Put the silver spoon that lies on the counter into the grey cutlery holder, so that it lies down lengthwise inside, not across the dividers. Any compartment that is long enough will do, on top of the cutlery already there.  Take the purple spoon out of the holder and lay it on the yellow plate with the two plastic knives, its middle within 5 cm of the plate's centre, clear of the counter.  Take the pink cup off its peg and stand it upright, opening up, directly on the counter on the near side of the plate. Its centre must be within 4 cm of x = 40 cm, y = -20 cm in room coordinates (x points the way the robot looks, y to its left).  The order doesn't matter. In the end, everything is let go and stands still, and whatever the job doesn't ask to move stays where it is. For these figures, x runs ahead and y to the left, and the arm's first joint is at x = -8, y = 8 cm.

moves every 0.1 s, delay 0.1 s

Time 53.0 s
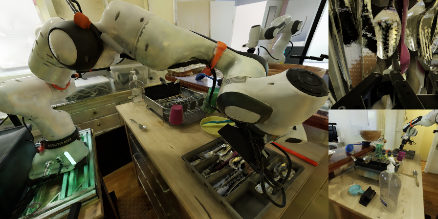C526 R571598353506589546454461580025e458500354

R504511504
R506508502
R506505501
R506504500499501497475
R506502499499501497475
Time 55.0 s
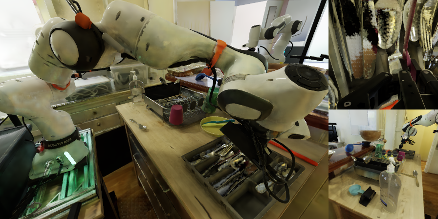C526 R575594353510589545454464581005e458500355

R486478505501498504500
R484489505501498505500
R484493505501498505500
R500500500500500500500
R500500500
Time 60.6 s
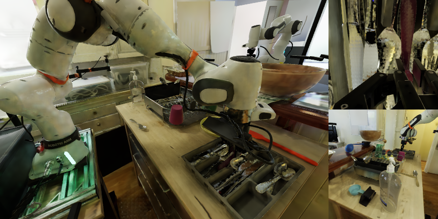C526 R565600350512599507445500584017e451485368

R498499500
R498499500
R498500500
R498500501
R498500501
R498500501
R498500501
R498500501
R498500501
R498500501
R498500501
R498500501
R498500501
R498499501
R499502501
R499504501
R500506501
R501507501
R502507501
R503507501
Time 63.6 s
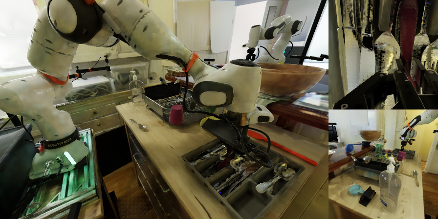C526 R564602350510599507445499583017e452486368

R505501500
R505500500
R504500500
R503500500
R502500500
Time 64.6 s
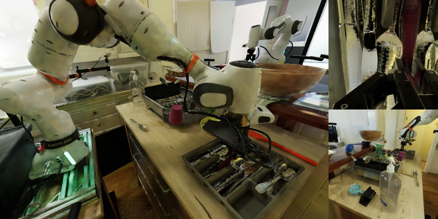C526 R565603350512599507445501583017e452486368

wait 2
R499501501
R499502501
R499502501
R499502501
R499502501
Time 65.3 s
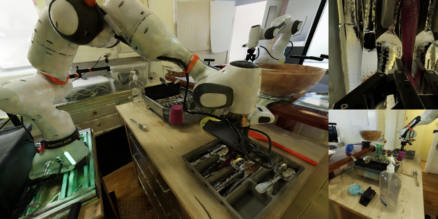C526 R565603350512599507445500583017e452486368

hold
hold
hold
hold
hold
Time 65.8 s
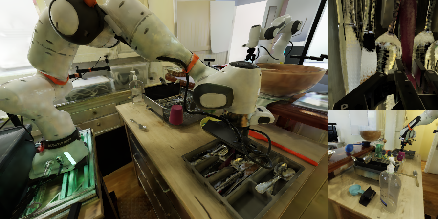C526 R565603350512599508445500583017e452487368

hold
hold
R500501500500500500483
R500501500500500500483
R500501500500500500485
R500501500500500500485
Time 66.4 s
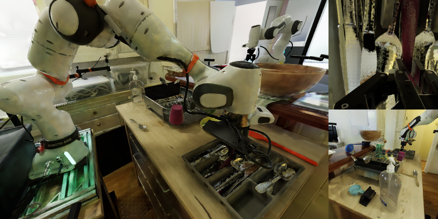C526 R565603350512599508445500583015e452487368

R500501500500500500485
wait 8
R500499500
R500498500
R500496500
R500495500
R499493501
R499491501
R499490501
R499489501
R499489501
R499489501
R499489501
R499489501
R499489501
R498490500
R497492500
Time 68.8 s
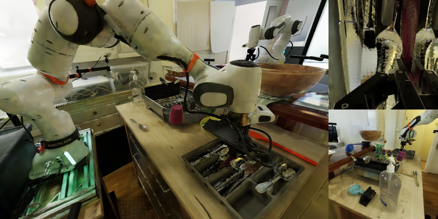C526 R566602350513599508445501583015e452486368

R496496500
R495499500
R496501499
R497502499
R497501499
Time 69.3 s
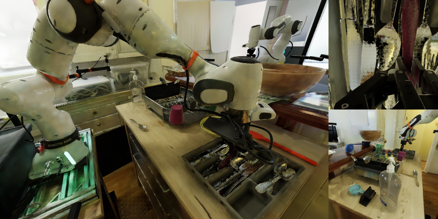C526 R565600351512599508444500583015e452485368

R498501498
R499500498
hold
hold
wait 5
R500493501
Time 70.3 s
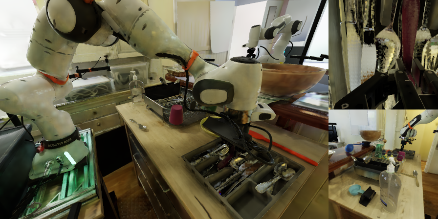C526 R565600350512599508445500583015e451485368

R501485502
R502469506
R503456510500501501490
R505458523500507502490
R508466534499512503490
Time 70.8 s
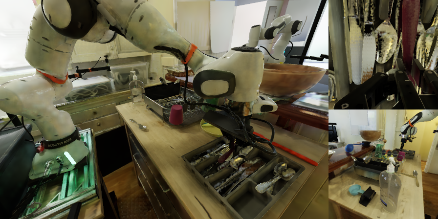C526 R565592352512599508446500584015e449482369

R508480533499512503490
R509494537499514504490
R510502539498517505490
R510505530498515504490
R514506533498516504490
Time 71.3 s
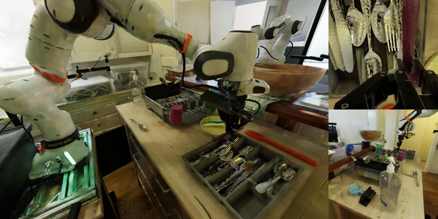C526 R565584365508600505462498592015e447480374

R516508536498518505490
R515508529498515504490
R517509534498516504490
R517509538498517505490
R516509531498514504490
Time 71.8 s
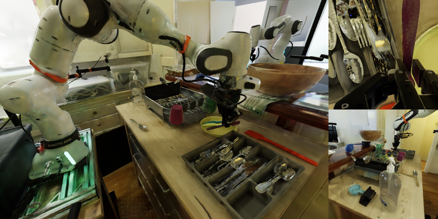C526 R566585378503600503482498598015e450483380

R518513534498515504490
R518519537498516504490
R517518530498513503490
R516526525498509502490
R515531519499506502490
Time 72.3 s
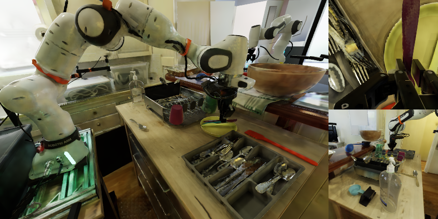C526 R568587391498600501502499600015e453489386

R513528513499504501490
R512528510
R511526508
R511524508
R512522508
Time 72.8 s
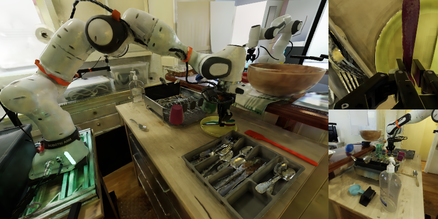C526 R569596394496600500507501600015e456495388

R513520508
R514518508
R514518509
R514516508501499497490
R514516509501499497490
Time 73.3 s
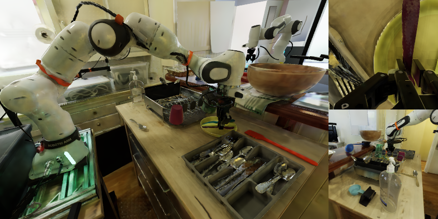C526 R569600394495600499507501600015e457497388

R514516509502499497490
R514514508502499497490
R513512508502500497490
R513510508502500497490
R513509508502500497490
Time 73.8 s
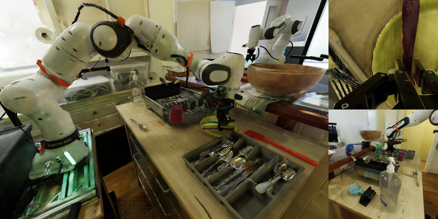C526 R569602394495600499507502600015e458498388

R513509508502499497490
R513509508502499497490
R511508508
R508507506
R505504504
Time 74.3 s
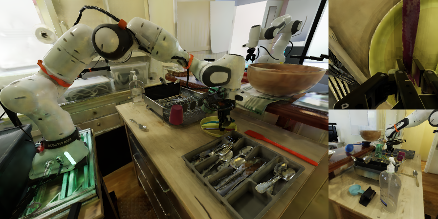C526 R571603396497600499507501600015e459500389

R502502502
hold
R499498500
R498498499
R498498499
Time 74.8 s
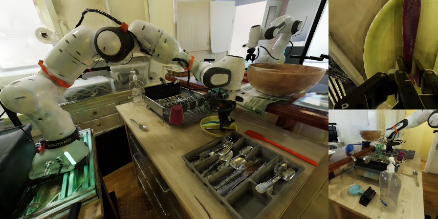C526 R573604397498600500506500600015e460502389

R498498499
R498498499
R498498499
R498498500
R498498500
R498498500
R498498500
R498498500
R498499500
R498499500
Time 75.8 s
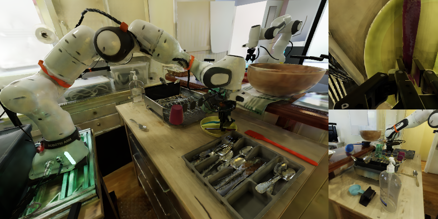C526 R573604396498600500506500600015e460502389

R497500500
R497500499
R497500499500501501514
R498500499500501501512
R498500500500500501512
hold
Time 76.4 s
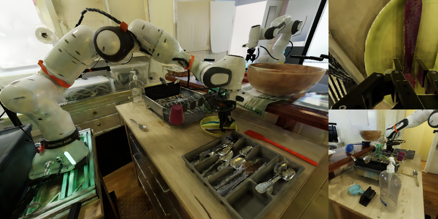C526 R573604396498600501506500600025e459502388

hold
hold
hold
hold
hold
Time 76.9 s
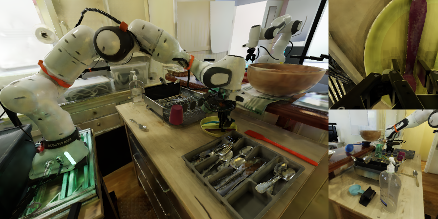C526 R572604396497600501506499600027e459501388

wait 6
R501490500
R501480500
R498461500499501500509
R495445500499502500509
R480435502499505499507
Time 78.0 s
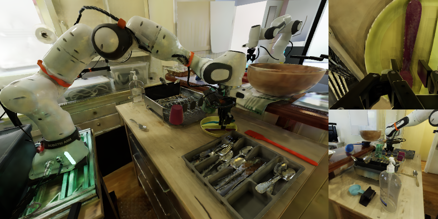C526 R572598397497600501506499600033e458498388

R466432504498508499500
R448436505497510500500
R434440507497512501500
R422450507497514501500
R414458506497516500500
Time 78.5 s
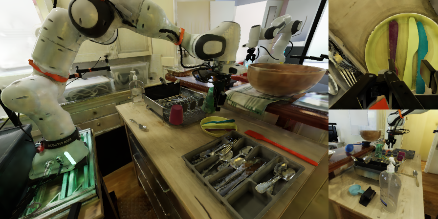C526 R559571402497600503516498599036e443478388

R408472506497517499500
R406483507497517498500
R406494508498518497500
R407500508498518496500
R409502508499518495500
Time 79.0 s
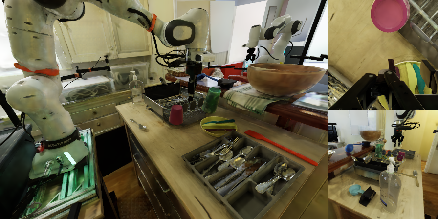C526 R530563407494600501533501594036e421461385

R410502508499518495500
R412504510499519494500
R413507511500519494500
R416514512500518494500
R418520512500518494500
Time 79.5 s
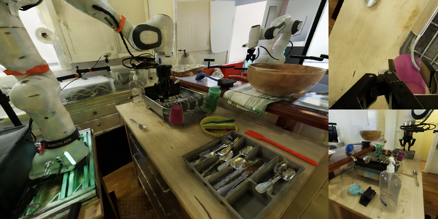C526 R497565411494600499553504585036e397452375

R422527511500517494500
R426532511501517494500
R429537511501516493500
R431539512501516494500
R449541511502513494500
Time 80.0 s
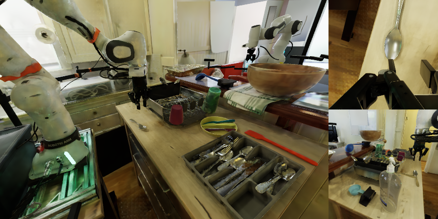C526 R466577416495600498568505573036e379452368

R467541510503510495500
R486534508504507496500
R498528507503505497500
R505517509503504497500
R507510510503503498500
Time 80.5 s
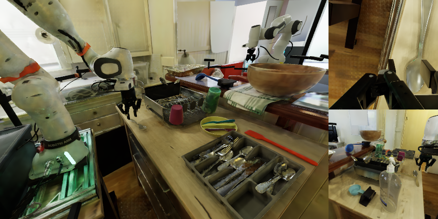C526 R453591416498600497573503568036e376452368

R508504510503503498500
R508502510503503498500
R508500510502503498500
R508500509502503498500
R506500508502502498500
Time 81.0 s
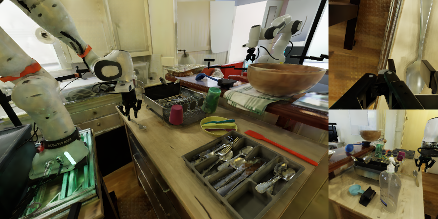C526 R454593417499600498574502567036e378452369

R505500507
R503500505
R502500503
hold
hold
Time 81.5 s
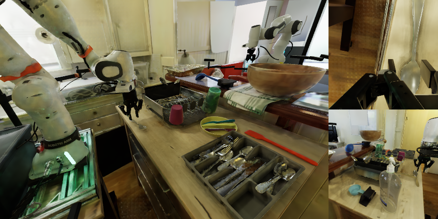C526 R455593419500600500575500566036e379452370

hold
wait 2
R501507506
R503514514
R504525517
R504535518
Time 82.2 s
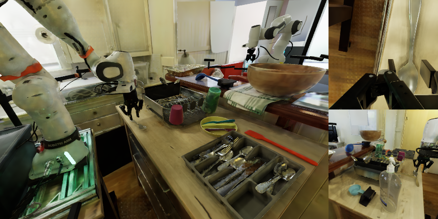C526 R456594420501600500575499566036e382452372

R503535512
R502531507
R502523504
R502516503
R502509502
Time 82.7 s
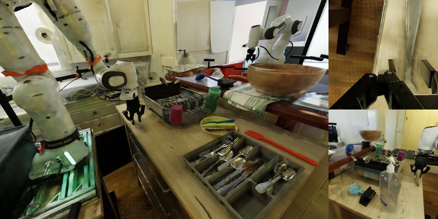C526 R456605424500600500575500566036e394452380

R502505501
R501502500500499500464
R501501500500499500464
R501500500500499500467
R501500500500499500476
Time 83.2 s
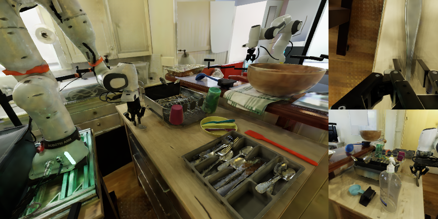C526 R457606424500600500575500566020e397453382

R500500500500499500484
R500500499500499500493
R500500499500499500493
R500500499500499500493
hold
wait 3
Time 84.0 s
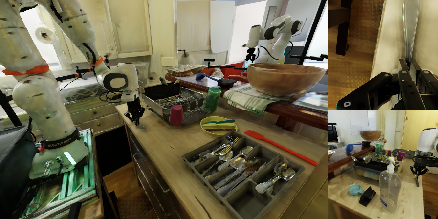C526 R457606425500600500575500566007e397453382

R500493498
R500486499
R500472499
R499459499
R498448498
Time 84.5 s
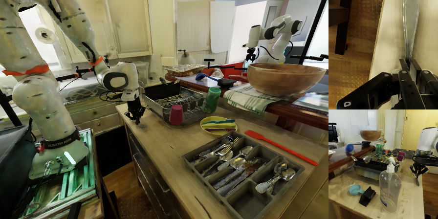C526 R458603425500600500575500567007e394452380

R496443498
R495455497
R493470497
R492484496
R492492496
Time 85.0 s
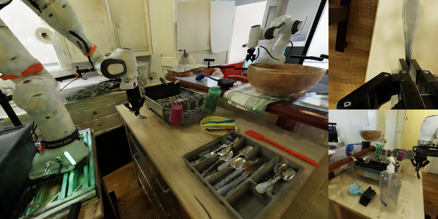C526 R459590425501600501575498567007e383451373

R492496496
R492496496
R494496497
R495495498
R497497499
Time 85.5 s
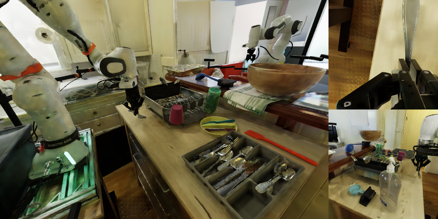C526 R457589424500600500575500566007e381451372

R498498500
hold
hold
hold
hold
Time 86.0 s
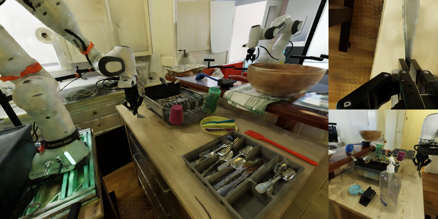C526 R457589424500600500575500567007e379452370

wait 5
R510490494500497500493
R519480488500494500493
R535461477500489500493
R548445467500485500493
R560439458499481499493
R565440452499479499493
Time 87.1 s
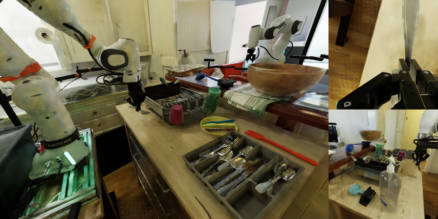C526 R465579420499600501566500575007e378452368

R570453448498477499493
R573465445497475499493
R577481443497473499493
R581494442496473500493
R584503441495472501493
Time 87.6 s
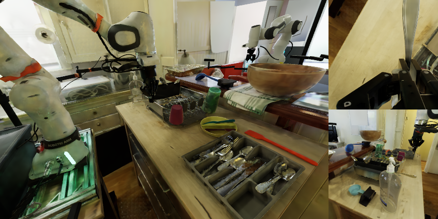C526 R488562403501600504541496591007e382452366

R586507440494472501493
R587508441495472502493
R587508443496472502493
R587512443496472502493
R587517443496473501493
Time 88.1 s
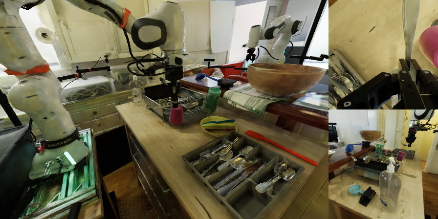C526 R515562383501600503506497600007e402454373

R586527443496473501493
R584534443496473501493
R583542443496474502493
R582547444496475502493
R577551449497476502493
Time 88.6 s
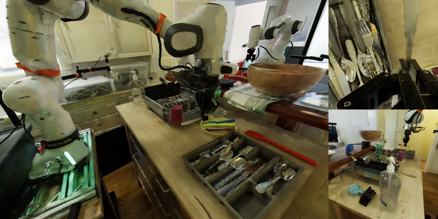C526 R541570364501600502473498596007e428464379

R572554453497478501493
R556553464498484501493
R541552473498489501493
R527546483499494501493
R518541489499497500493
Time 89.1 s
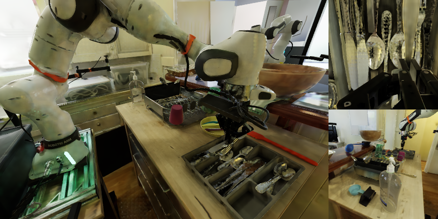C526 R560588352500600501452499588007e449481376

R513532491
R511526491
R511520490
R511516489
R511512489499500497514
